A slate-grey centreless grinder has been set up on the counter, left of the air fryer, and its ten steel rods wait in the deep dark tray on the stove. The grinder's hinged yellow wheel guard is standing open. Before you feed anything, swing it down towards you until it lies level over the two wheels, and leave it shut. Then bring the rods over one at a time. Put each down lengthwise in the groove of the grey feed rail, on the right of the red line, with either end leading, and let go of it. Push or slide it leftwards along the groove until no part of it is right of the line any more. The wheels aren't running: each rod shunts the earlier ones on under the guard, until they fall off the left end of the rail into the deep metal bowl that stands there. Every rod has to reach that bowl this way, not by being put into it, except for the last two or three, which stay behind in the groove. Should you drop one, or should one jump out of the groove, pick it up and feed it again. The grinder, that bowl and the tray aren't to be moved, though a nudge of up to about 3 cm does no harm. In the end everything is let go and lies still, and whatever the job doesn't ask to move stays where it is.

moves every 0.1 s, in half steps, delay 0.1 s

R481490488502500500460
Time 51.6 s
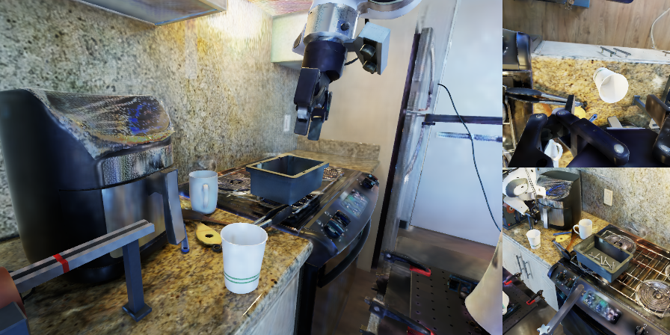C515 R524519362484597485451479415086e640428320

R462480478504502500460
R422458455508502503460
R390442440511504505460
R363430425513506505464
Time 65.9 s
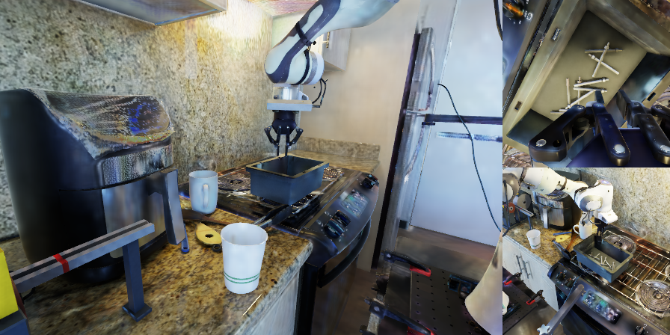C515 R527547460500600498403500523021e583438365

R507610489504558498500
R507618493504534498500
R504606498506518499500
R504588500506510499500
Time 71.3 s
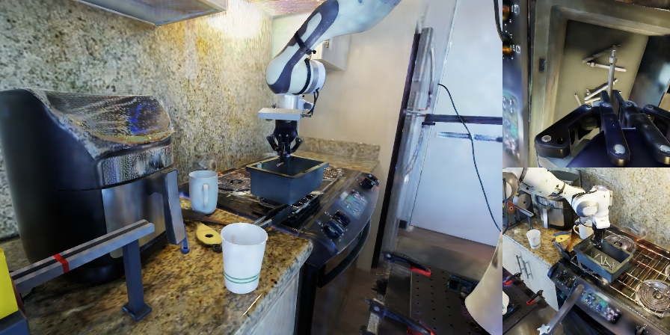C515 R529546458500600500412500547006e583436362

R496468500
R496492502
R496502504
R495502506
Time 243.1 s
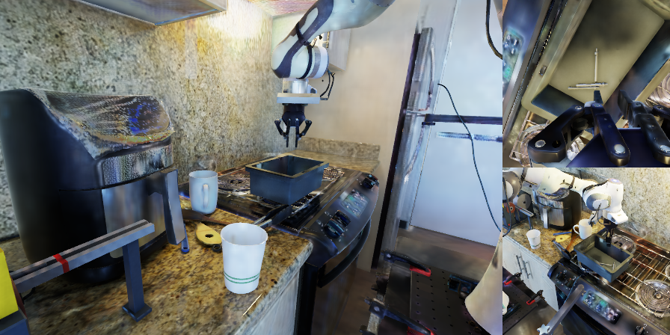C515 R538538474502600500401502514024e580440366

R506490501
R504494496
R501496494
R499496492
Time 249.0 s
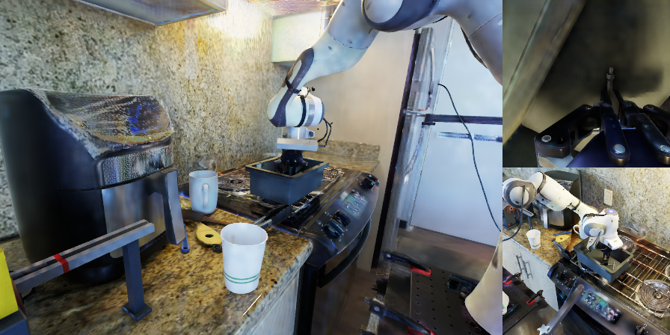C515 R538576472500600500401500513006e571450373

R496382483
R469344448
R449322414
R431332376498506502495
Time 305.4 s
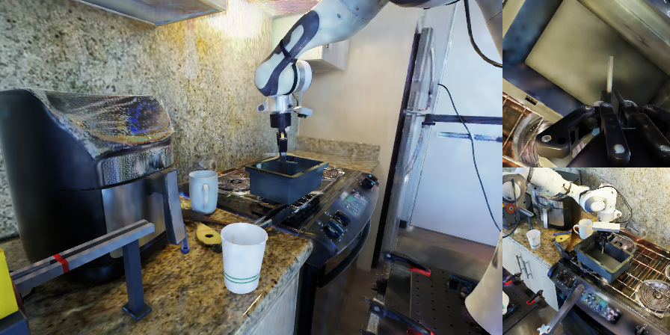C515 R526548460511599499497500400005e576441363

R442444331504470502495
R440460329506464503495
R436468332508462503495
R433472336508460505495
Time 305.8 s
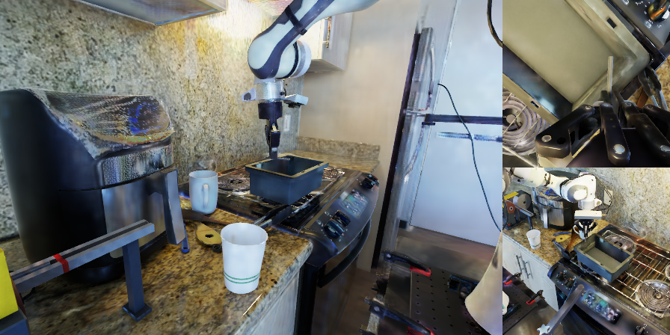C515 R515542433512599500514498401005e583433351

R433472340508460505495
R431470344510460505495
R430468348510460505495
R428468349510460503495
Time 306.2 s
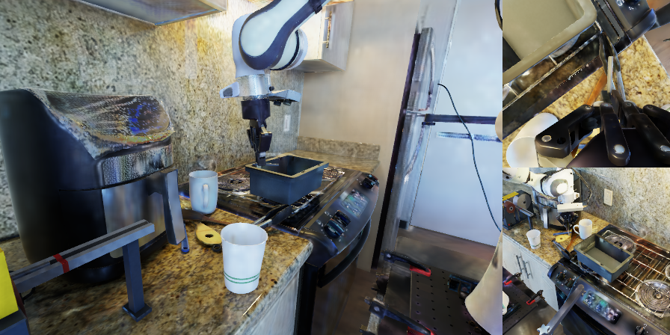C515 R504541405513599504535499406005e588429344

R424468351508460503495
R423470353508460503495
R419472354508462501495
R417474356508462499495
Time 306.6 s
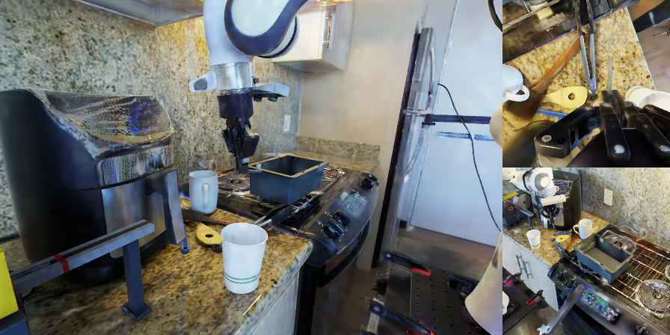C515 R492539378511599508554500416005e589427338

R406476361506464499495
R394478368506466497495
R374488378506468497495
R360500384507470495495
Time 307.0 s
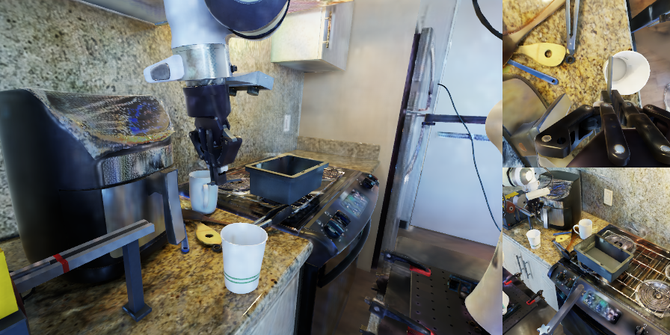C515 R481537352510599511570500428005e584429333

R345512391507472495495
R335520393507474495495e354588474
R339524406504478496495e358596476
R348524421504480496495
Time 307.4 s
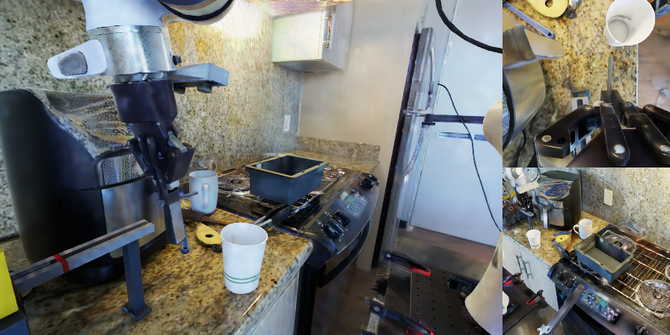C515 R463539331511598514580500440005e571436328

R379524451504490498495
R404522473504494498495
R429518488
R444514496
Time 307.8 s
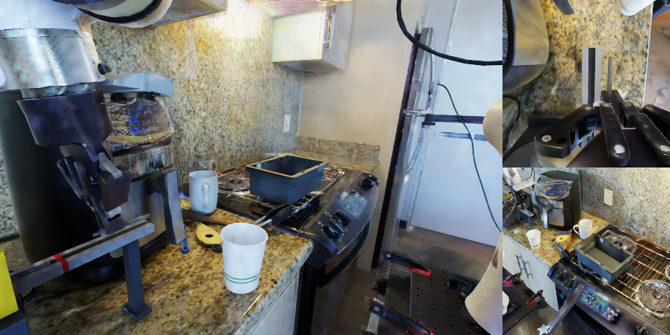C515 R451544322512598514583498444005e559445325

R456508501
R462506502
R469502507
R473498511
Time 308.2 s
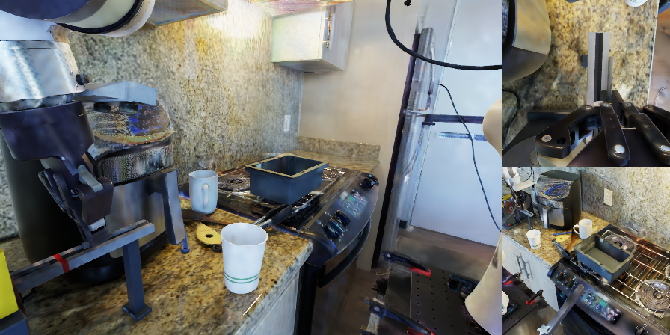C515 R448546320512598515583498445005e555449324

R476494514
R476494516
R478492516
R478494514
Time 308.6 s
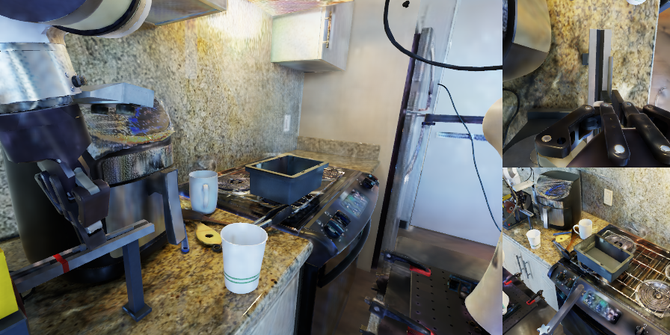C515 R448546320512598515583498444005e555450324

R481496512
R487498511
R491500509
R497500506
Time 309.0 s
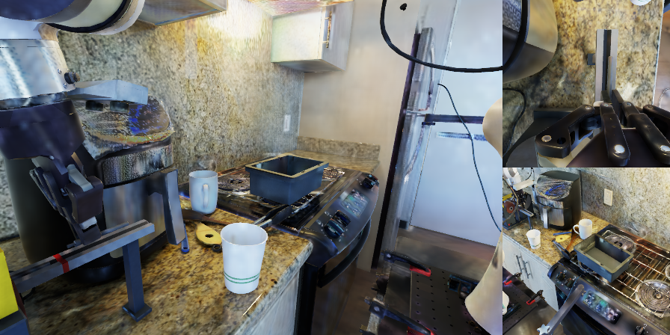C515 R445546321511598516583500444005e554451324

hold
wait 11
R502504500
R502510500
R502510500500500500514
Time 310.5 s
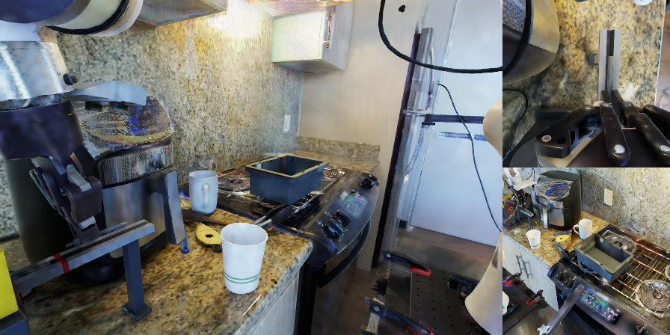C515 R445546321511598516583500444005e553451324

R502510500500500500512
R500508500500500500511
R500508500
R500506500
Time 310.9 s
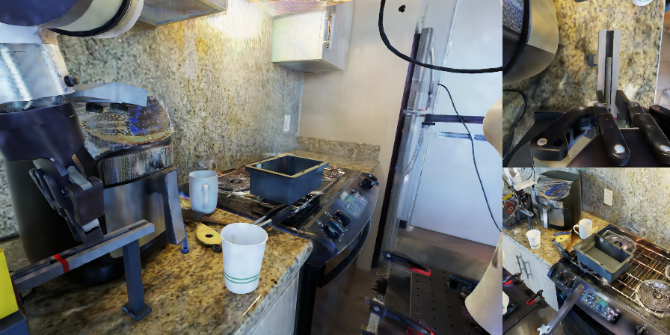C515 R445546322512598516583499444017e553451324

R500506500
R498506500
R496504500
R496502500
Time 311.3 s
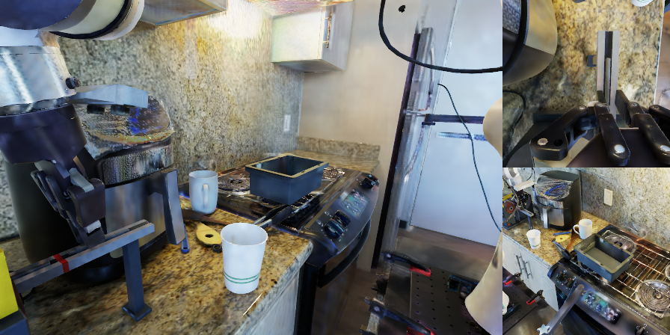C515 R446547322512598516583499444017e553451324

R496502500
R496502500
R498490502500500502539
R500480504500500502539
R514474522501526506537
R528470541503554512528
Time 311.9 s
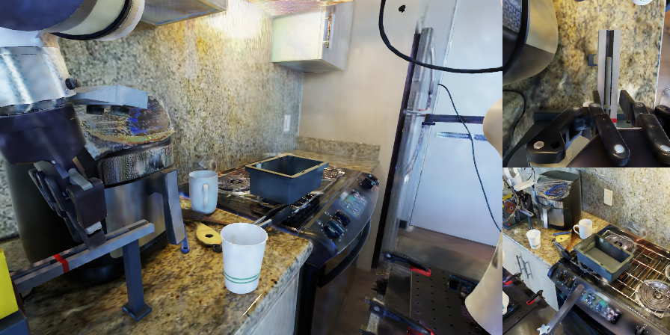C515 R445547322511598516581500442036e554450324

R547472567504592519520
R565478584502620522511
R579484589499640524500
R587488588497650526500
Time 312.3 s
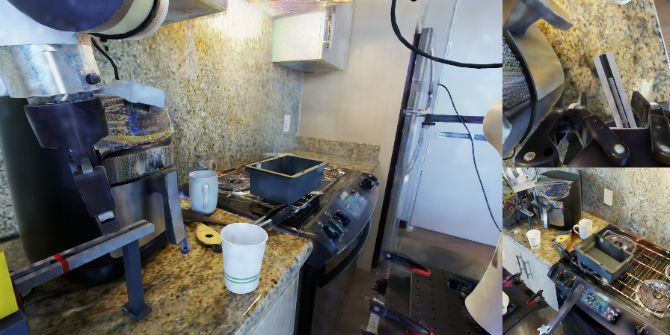C515 R450544333509598515541510409056e559445326

R583494573495652524500
R578500561496650522500
R562502539494624517500
R548504521495598513500
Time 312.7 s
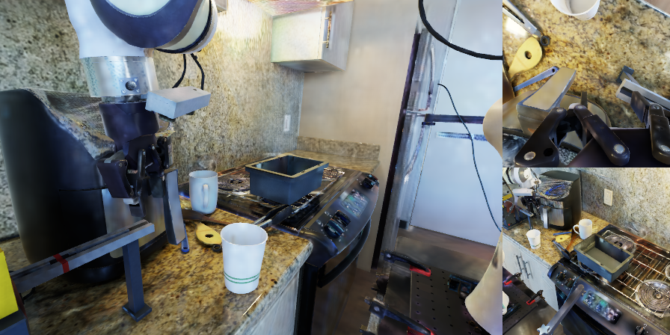C515 R459545346506599510468511406056e566439329

R530506501495560510500
R517506488495534506500
R508506479496516504500
R502504478496508502500
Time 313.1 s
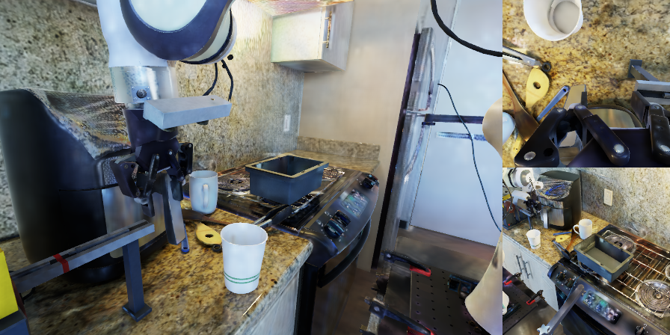C515 R461548347505600508446510416056e569437330

R496502477496506502500
R494502479496504502500
R490504479
R488506481
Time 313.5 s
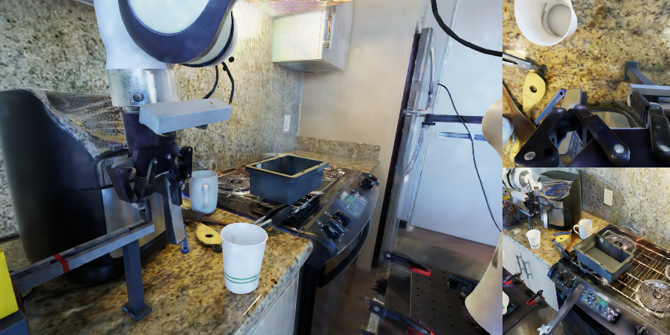C515 R461548345504600508445509417056e569437329

R486508480
R484510480
R486508482
R487506487
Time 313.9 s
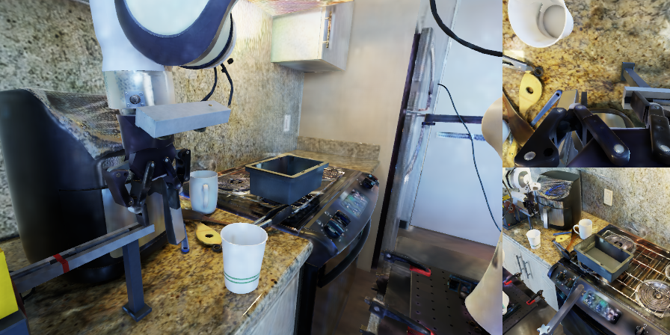C515 R461549343504600508445509417056e569437328

R487506489
R489504491
R489504491
R489504491
R489504493
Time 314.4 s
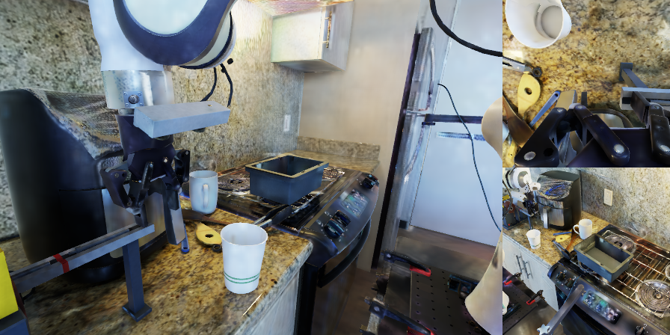C515 R460549342504600507445508417056e569437328

R490504497
R492504499
R494504499
R496504500
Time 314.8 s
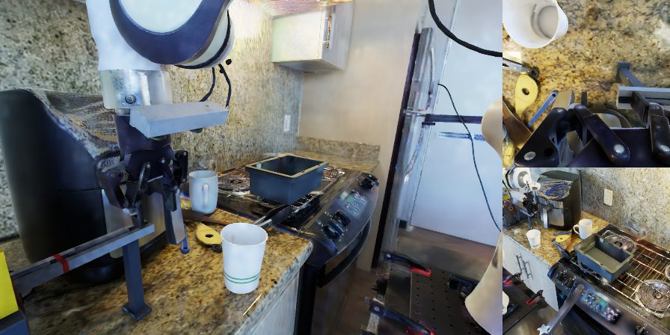C515 R460549342503600506444507417056e568438328

R496504502
R498504502
R500504502
R498508500
R496510496
R491510489
R488510483
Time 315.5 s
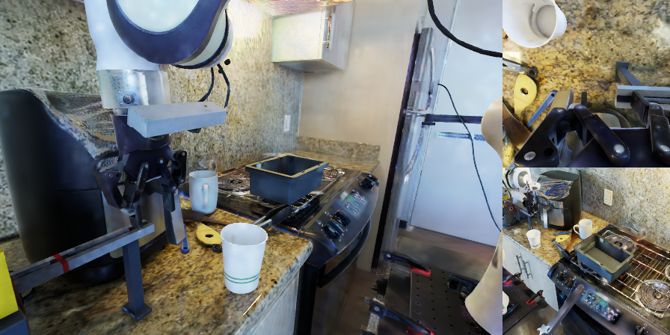C515 R459549341503600506444507417056e568438328

R484510476
R485504474
R483500470e483514490
R480502466
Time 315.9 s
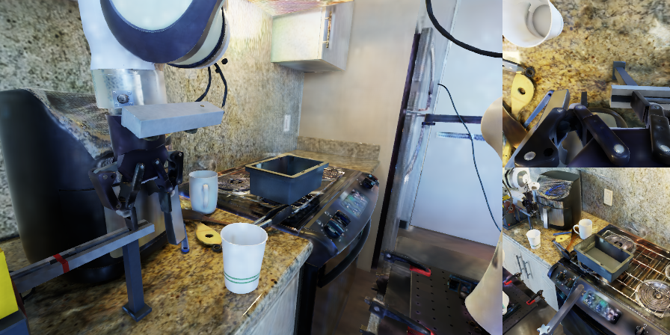C515 R457549339503600506444507417056e567439327

R482504466
R485504468
R485504468e483514492
R482506464
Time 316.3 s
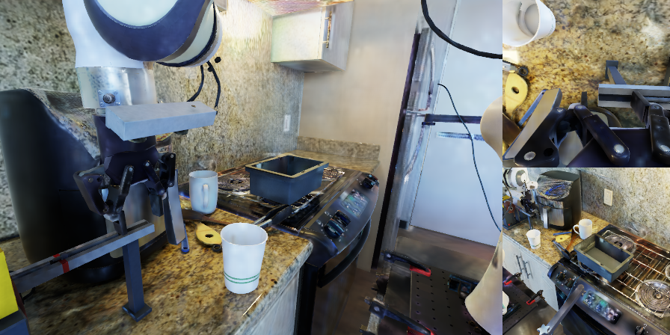C515 R455549336503600507444507417056e565440326

R482506462
R486506464
R486506464e481516494
R482504458
